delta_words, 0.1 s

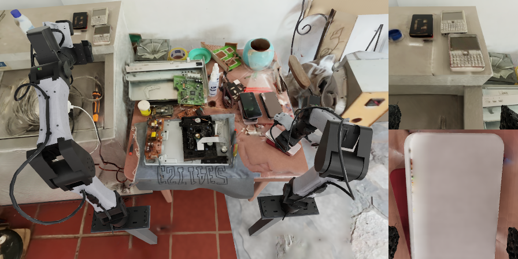R 360 864 478, -17 97 18, 74 1 67, 88. L -409 514 656, -6 36 93, 100 -1 7, 81. Camera 895, -2 85 53, 100 2 0

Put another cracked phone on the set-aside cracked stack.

R close 35 L right 0 tipaway 0 open 1
